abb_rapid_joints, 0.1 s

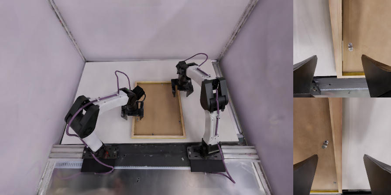R joints 13 125 98 -60 1 13, 384 -206 42, 6 0 -100, 1 -100 0, 86. L joints -39 99 62 -49 -2 -39, 210 118 44, 8 -1 -100, 0 -100 1, 85. Camera -120 10 856, 51 3 -86, 1 -100 -3
T_ROB_R: MoveAbsJ [13.0,125.1,98.2,-59.9,0.7,13.3], vmax, fine, tool0;
T_ROB_R: g_MoveTo 85.9;
T_ROB_L: MoveAbsJ [-38.6,99.4,62.2,-49.5,-2.4,-38.8], vmax, fine, tool0;
T_ROB_L: g_MoveTo 85.1;

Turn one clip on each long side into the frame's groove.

T_ROB_R: MoveAbsJ [13.2,126.0,96.9,-57.1,0.4,13.3], vmax, fine, tool0;
T_ROB_R: g_MoveTo 85.7;
T_ROB_L: MoveAbsJ [-38.3,100.2,59.6,-46.4,-2.3,-38.4], vmax, fine, tool0;
T_ROB_L: g_MoveTo 86.5;
